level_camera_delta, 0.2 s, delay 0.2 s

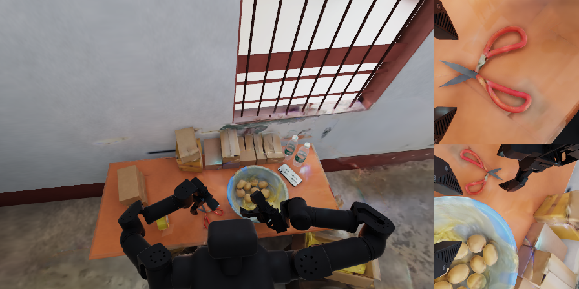R 141 1140 400, -40 77 49, 78 0 63, 68. L -100 1300 444, 0 100 0, -71 0 -70, 91. Camera 1336, -1 83 56, 100 1 0

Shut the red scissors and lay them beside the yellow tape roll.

R499499500500500500501 L498500501500500500499
